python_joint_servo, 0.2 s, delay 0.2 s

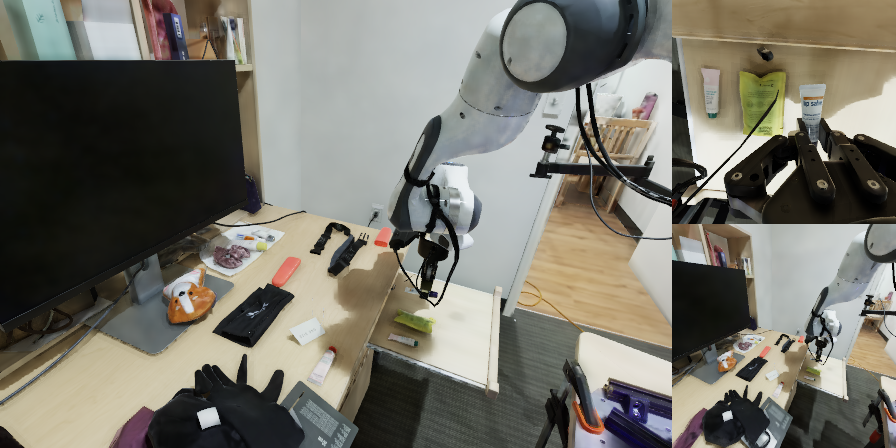R joints -17 50 -18 -111 36 154 104, 456 -348 -11, -1 3 -100, 27 -96 -3, 19. Camera 267 386 550, 48 -74 -46, -82 -57 5
arm.servo_j([-0.295, 0.868, -0.309, -1.939, 0.625, 2.687, 1.807])
arm.gripper.move(0.019)

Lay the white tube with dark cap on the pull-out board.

arm.servo_j([-0.316, 0.976, -0.290, -1.842, 0.659, 2.723, 1.845])
arm.gripper.move(0.000)
